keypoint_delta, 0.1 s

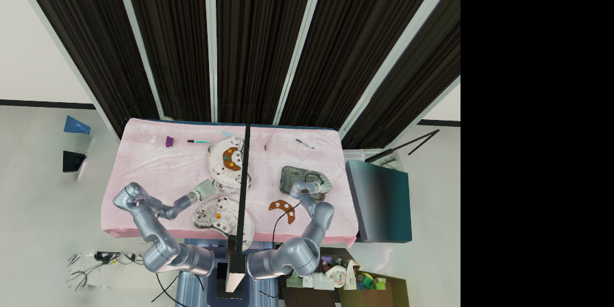R 521 1359 597, -22 87 44, 90 1 44, 16, tips -18 97 114, -36 116 137, -40 79 98, -50 82 79, -68 78 74. L -94 1309 512, -8 100 6, 81 3 59, 16, tips -11 95 111, 6 114 138, 15 78 86, 28 81 72, 46 79 68. Camera 1382, 2 86 51, 100 -3 0

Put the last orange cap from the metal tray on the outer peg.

R500500500507500503493500497 L506495499515500470526501481t500500500m500500500r500500500
